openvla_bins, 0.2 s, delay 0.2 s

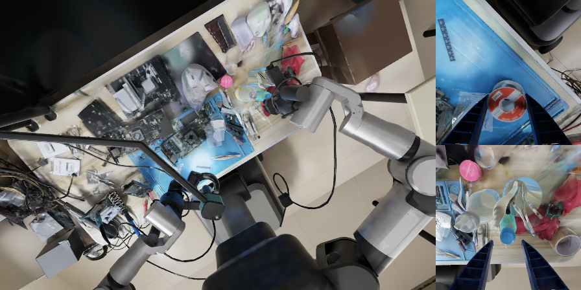R 189 -162 858, -15 -26 95, 86 -52 0, 43. L -167 170 1036, -2 -23 97, -25 94 22, 55. Camera 1003, 15 26 -95

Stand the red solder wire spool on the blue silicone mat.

128 128 128 128 128 128 110 132 129 130 127 127 131 110
